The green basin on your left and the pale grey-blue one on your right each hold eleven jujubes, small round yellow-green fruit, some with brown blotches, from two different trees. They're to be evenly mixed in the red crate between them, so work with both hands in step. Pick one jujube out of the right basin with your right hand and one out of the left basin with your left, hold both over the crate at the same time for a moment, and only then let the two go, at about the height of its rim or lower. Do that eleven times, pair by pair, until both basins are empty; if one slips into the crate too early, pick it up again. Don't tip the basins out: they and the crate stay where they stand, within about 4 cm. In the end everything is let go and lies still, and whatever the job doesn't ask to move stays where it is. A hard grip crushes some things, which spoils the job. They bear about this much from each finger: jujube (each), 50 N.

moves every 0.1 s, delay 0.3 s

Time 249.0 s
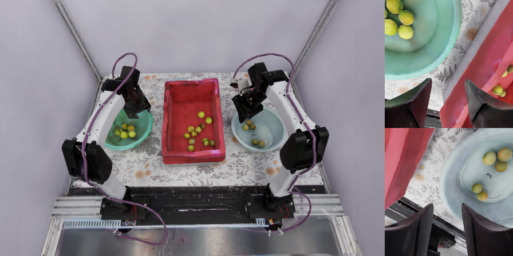C560 R555692375471595515581516557042 L443691383494591540585484550048

R527529496507481496500 L469535512492494502500
R526530497507481496500 L469536512492493502500
R525531498506481496500 L469537511492493502500
R518522500505485497500 L476527507495495502500
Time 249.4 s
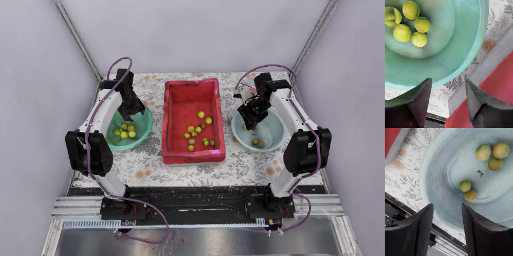C560 R563702373473596512572512569042 L434701385490594532581490557048

R516521501505487497500 L478525506495495502500
R514520501505488497500 L481522504496496502500
R514524498504488497500 L481524505496495502500
R511517498503491497500 L484520503496496502500
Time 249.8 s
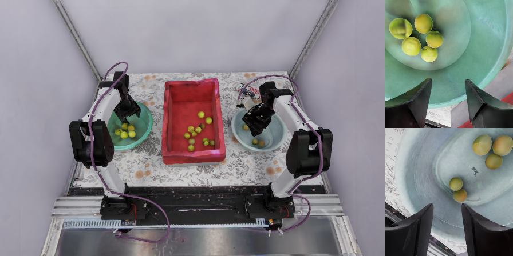C560 R570711372474596511562508578042 L427711388486596524577495563048

R508514500503493498500 L487518502497497502500
R506512501503494499500 L489516501497497501500
R505514498501495499500 L490517500497497501500
R505514497500496499500 L490517499497497501500
